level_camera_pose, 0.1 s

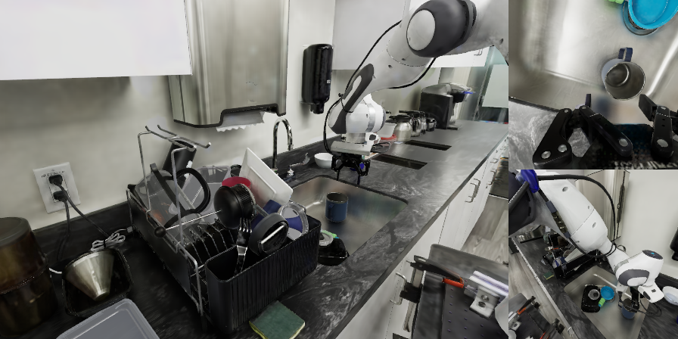R 373 427 981, -1 100 0, -86 -1 52, 76. Camera 462, -1 35 94, 100 2 0
R593607495499600500414499552076

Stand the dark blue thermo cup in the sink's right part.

R594597493500600500414500551088
